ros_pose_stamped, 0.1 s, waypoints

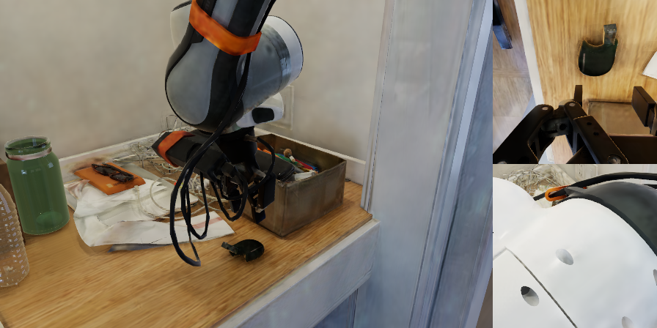R 548 -68 80, -4 -21 -98, 100 -7 -3, 54. Camera 141 387 424, 62 -69 -39, -74 -67 0
pose: {position: {x: 0.5478, y: -0.0676, z: 0.0798}, orientation: {x: 0.725, y: 0.680, z: -0.088, w: 0.065}}
gripper: {position: 0.0535}

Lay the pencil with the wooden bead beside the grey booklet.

pose: {position: {x: 0.5581, y: -0.1114, z: 0.1585}, orientation: {x: 0.628, y: 0.776, z: -0.052, w: 0.026}}
gripper: {position: 0.0536}
